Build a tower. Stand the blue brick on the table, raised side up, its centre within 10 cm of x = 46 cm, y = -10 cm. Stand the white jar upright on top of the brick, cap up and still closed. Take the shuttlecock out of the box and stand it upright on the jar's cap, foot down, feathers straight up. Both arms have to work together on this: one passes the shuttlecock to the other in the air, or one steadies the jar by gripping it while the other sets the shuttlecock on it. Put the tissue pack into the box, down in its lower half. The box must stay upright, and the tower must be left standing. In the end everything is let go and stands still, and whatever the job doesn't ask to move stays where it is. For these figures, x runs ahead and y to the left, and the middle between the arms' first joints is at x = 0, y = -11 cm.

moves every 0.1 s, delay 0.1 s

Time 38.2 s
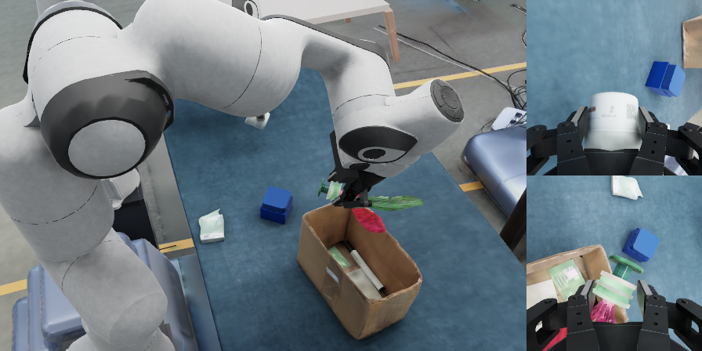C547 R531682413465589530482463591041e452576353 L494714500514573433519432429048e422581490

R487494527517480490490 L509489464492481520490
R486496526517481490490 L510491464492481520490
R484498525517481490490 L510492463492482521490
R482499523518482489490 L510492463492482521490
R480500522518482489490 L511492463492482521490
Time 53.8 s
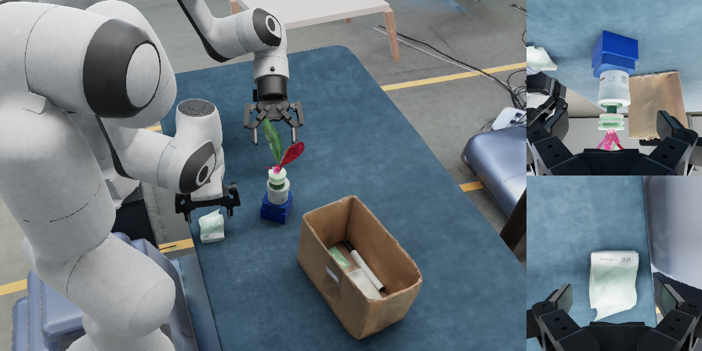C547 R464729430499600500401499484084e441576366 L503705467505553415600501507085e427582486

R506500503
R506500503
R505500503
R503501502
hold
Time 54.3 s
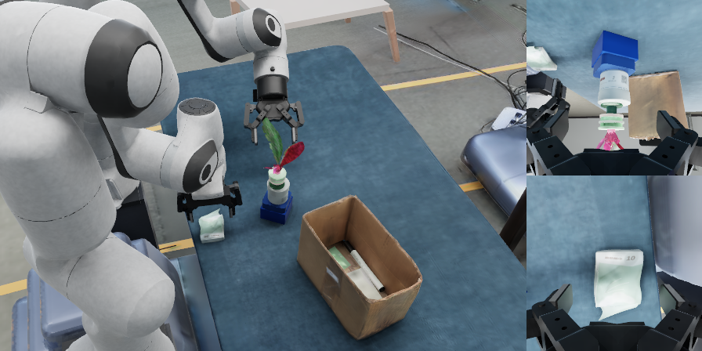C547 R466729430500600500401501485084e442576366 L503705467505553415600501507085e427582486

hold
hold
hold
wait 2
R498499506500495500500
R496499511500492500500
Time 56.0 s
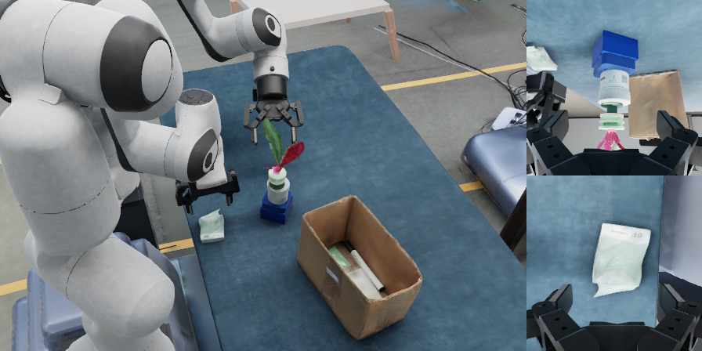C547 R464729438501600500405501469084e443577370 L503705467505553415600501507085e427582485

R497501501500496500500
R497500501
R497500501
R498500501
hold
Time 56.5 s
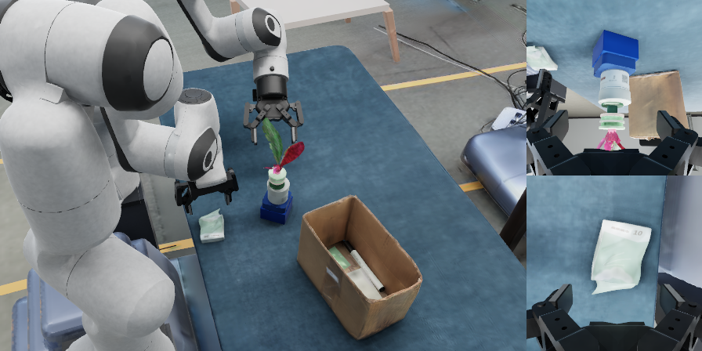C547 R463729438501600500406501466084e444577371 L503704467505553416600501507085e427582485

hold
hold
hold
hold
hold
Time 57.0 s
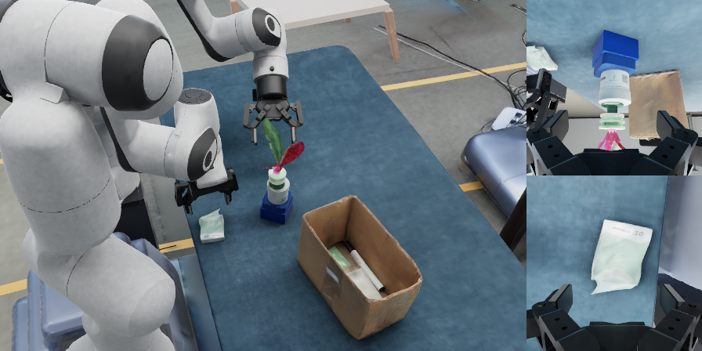C547 R463729438501600500406501465084e444577371 L503704467505553416600501507085e427582485

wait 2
R500508494500506501500
R502516488500511501500
R503523483500515501500
R503527479500517500500
R501526479500513500500
R500522481501510499500
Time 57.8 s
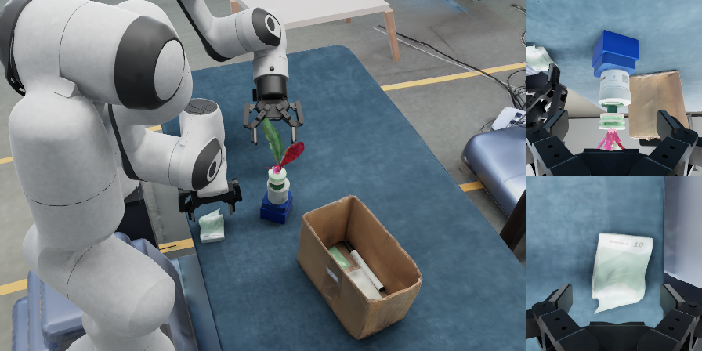C547 R465735434500600499403499476084e447579374 L503704467505553416600501507085e427582485

R498516486501506499500
R498511490501504499500
R497506493501503499500
R497503495
R496500496
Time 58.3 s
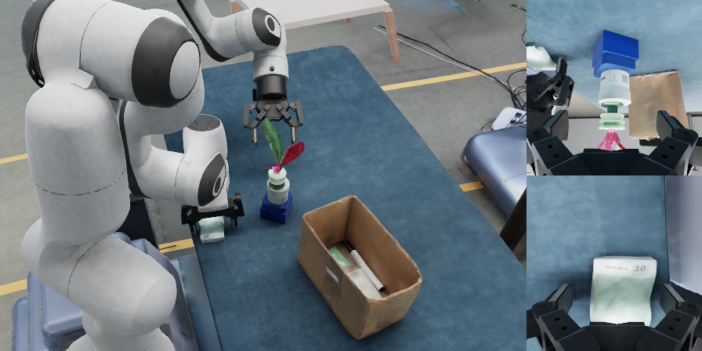C547 R466741430500600498402499482084e451581379 L503704467505553416600501507085e427582485

R496500496
R496499497
R496499496
R496499496501501500460
R497499497501501500460
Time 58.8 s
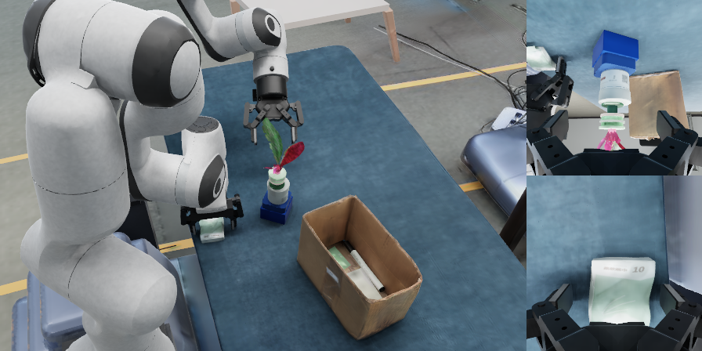C547 R465741430500600499402500483082e450581379 L503704467505553416600501507085e427582485

R499498498501500500460
R501496498500500500460
R500500500
R500500500500500500500
hold
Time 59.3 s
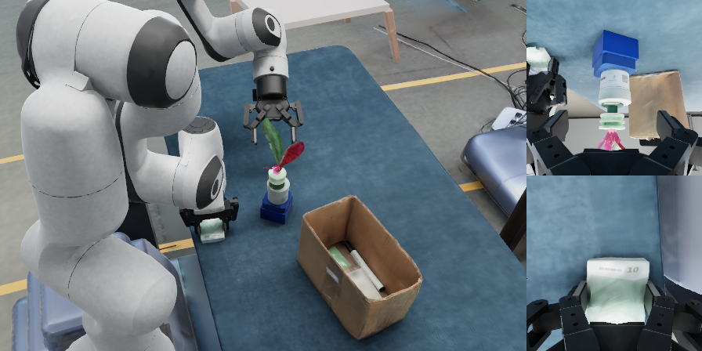C547 R465740430501600500402501483052e450581377 L503704467505553416600501507085e427582485

R500500500500500500514
R500490501500500500460
R500481501500500500460
R504466496500497500460
R508454490500493500460
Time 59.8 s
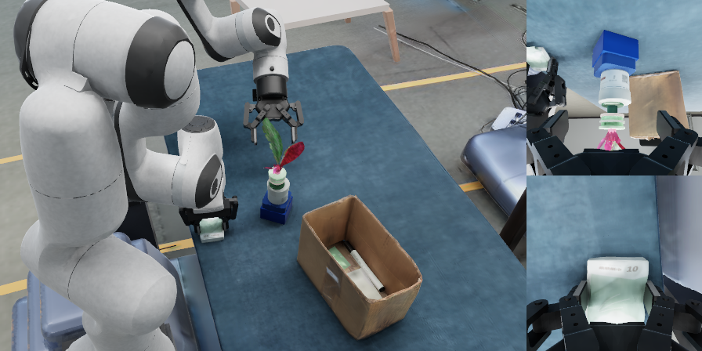C547 R464739430501600501401501483052e448580375 L503704467505553416600501507085e427582485

R519446478500486500460
R526442468500480499460
R530442460500476499490
R530443456501474500490
R529445456501473500490
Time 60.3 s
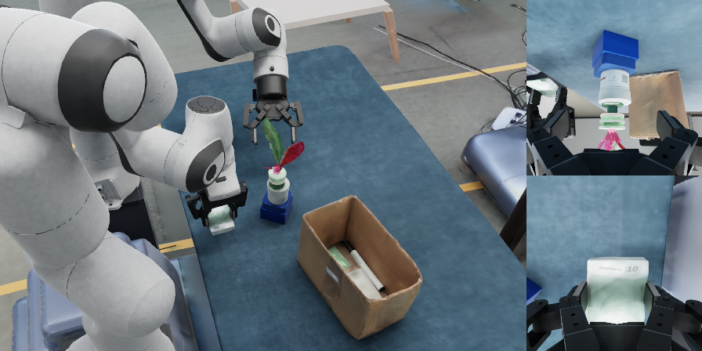C547 R472723424501600499407501463052e438575357 L503704467505553416600501507085e427582485

R528447457501473501490
R527448458501472501490
R528449457501471500490
R528449457501471500490
R528450457501471500490
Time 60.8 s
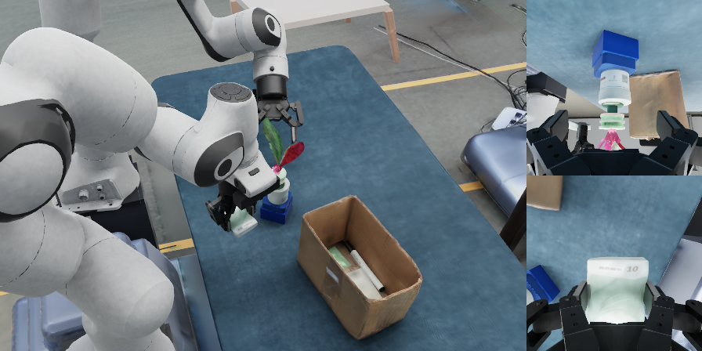C547 R484706410500600499425499434052e426576334 L503704467505553416600501507085e427582485

R529452460501471500490
R531453464501471500490
R535459470501471500490
R538465474500472500490
R530475481500479500490
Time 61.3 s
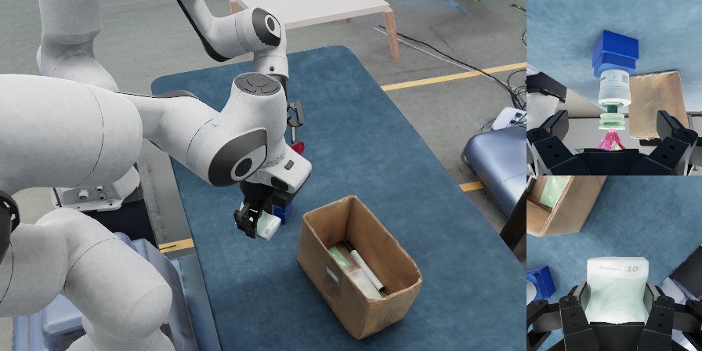C547 R496691398501600501452501412052e419581320 L503704467505553416600501507085e427582485

R533483486499479501490
R538490489498478501490
R537494491498480501490
R543498494497479502490
R548501498497478502490
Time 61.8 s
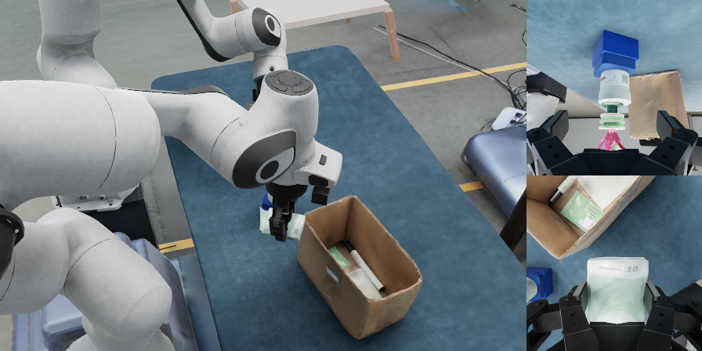C547 R509686392501600503476503403052e423580320 L503704467505553416600501507085e427582485

R547502501497479501490
R550503503497479501490
R552504503497478501490
R548503503498479501490
R547502503498480501490
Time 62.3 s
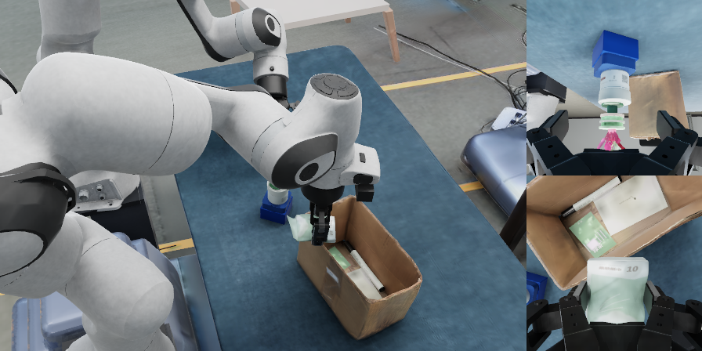C547 R524688391501600501498501400052e433576328 L503704467505553416600501507085e427582485

R543501504499481501490
R538500505500483502490
R532500507501485502490
R524499508501489502490
R520499508501491502490
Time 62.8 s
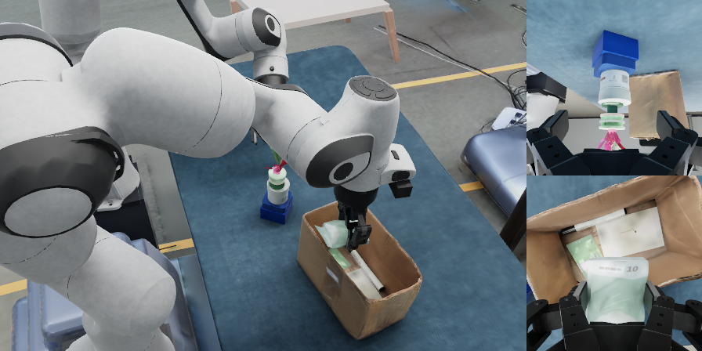C547 R537689390502600499518498402052e443575337 L503704467505553416600501507085e427582485

R516499508502492502490
R515498508502492503490
R514498508503493503490
R514498508502493503490
R513498507502493502490
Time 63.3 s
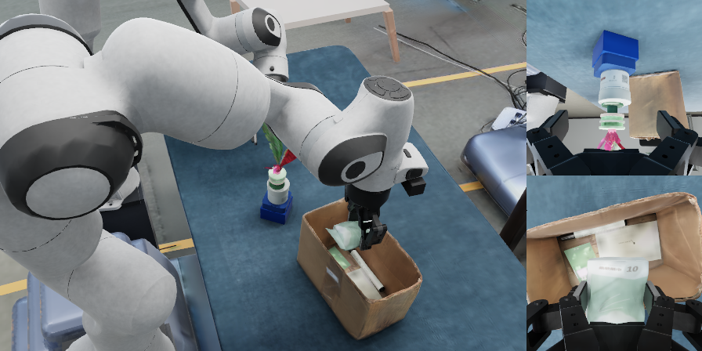C547 R542690390502600498525498403052e446575342 L503704467505553416600501507085e427582485

R513499508502493502490
R510498508503495502490
R507498508503496503490
R505498508503497502490
R504497508503497502490
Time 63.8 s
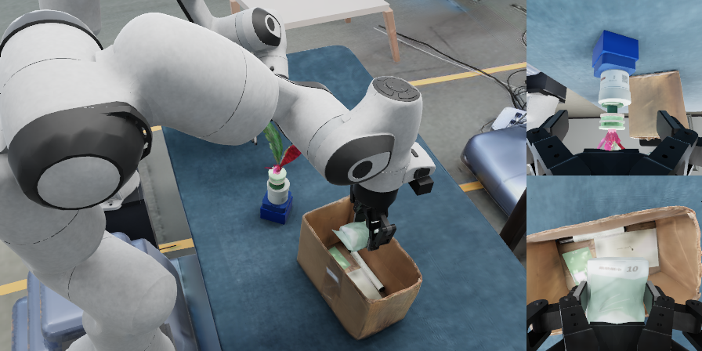C547 R545690390502600498529497404052e448575344 L503704467505553416600501507085e427582485

R503497508503497502490
R503497508503498502490
R503498506502498502490
R502499504
hold
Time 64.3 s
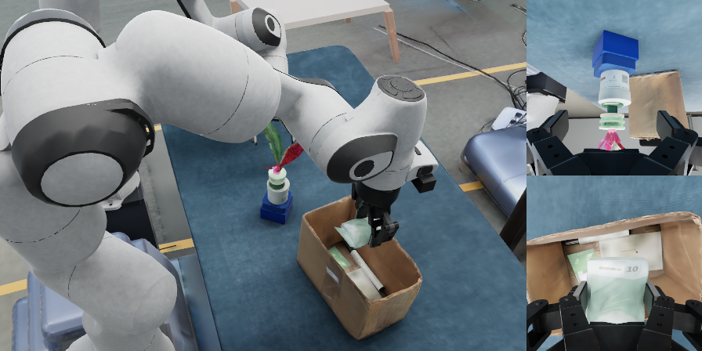C547 R546689392501600500530500405052e448575345 L503704467505553416600501507085e427582485

hold
R497500499
R497499499
R498499499
R499498499
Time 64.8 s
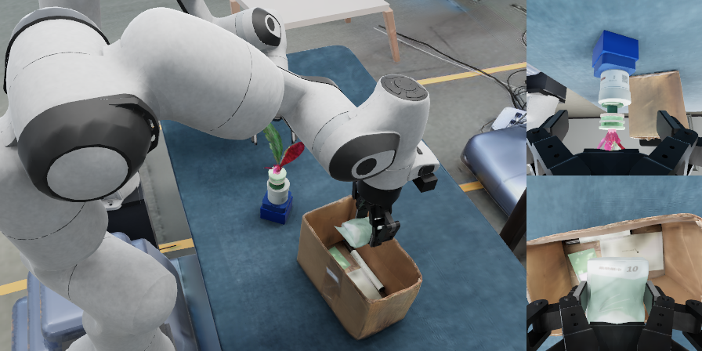C547 R546690392500600500531500405052e449575346 L503704467505553416600501507085e427582485

R499498500
hold
hold
hold
hold
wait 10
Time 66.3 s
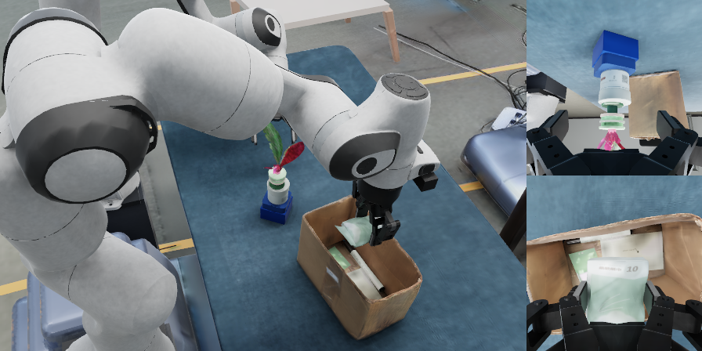C547 R546689392500600500531500405052e449575346 L503704467505553416600501507085e427582485

hold
R497514501
R495527502
R496541502
R499552502
R503553501
R507556499
R509557498
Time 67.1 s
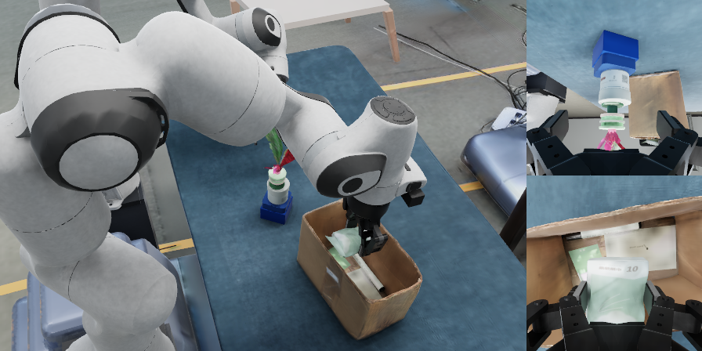C547 R543701393499600502531503405052e452576351 L503704467505553416600501507085e427582485

R510553498497500498490
R509554497497500498490
R508555498497500498490
R507545498497499498490
R508543496497499498490
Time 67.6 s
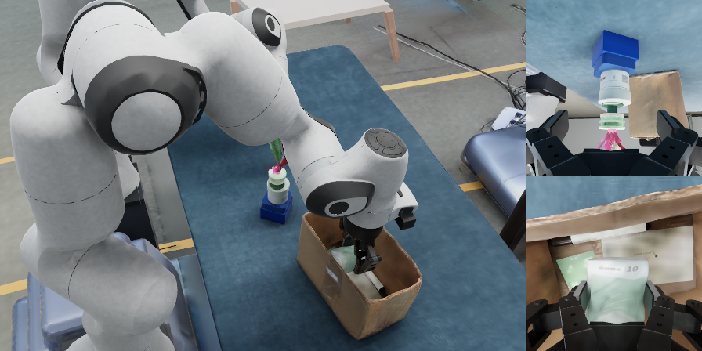C547 R543717394499600502530503405052e459579364 L503704467505553416600501507085e427582485

R508542495
R509537494
R510534494
R510528494
R511522495
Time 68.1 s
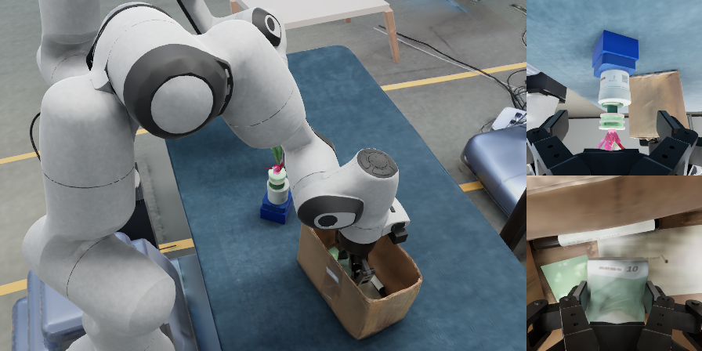C547 R542729394499600501530502405052e465583373 L503704467505553416600501507085e427582485

R512516497
R512513497
R511510497
R511510497
R510510497499500499520
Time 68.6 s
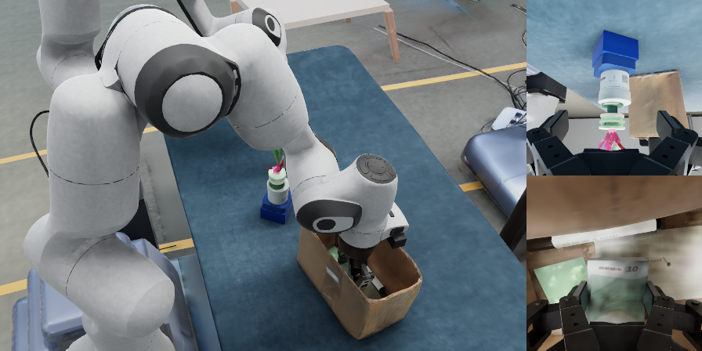C547 R542732394499600501530501405052e467585375 L503704467505553416600501507085e427582485

R510510497499500499520
R509509497499499499520
R507507497499499499512
R504504499
hold
